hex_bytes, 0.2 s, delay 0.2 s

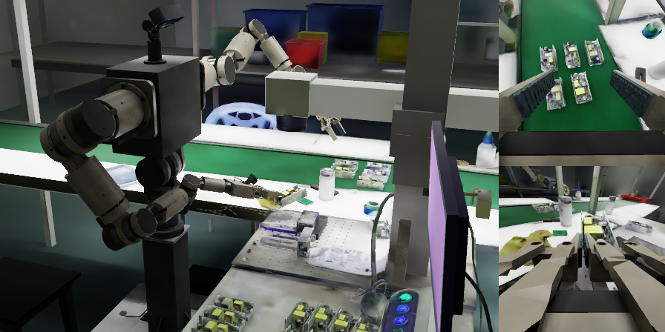R 84 754 1792, 84 32 44, 48 -8 -87, 3. L 367 696 2252, 54 78 -32, -52 1 -86, 74. Camera 833, 0 34 94, 100 0 0

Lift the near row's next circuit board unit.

800800800800800800FFF80080080080080080005E
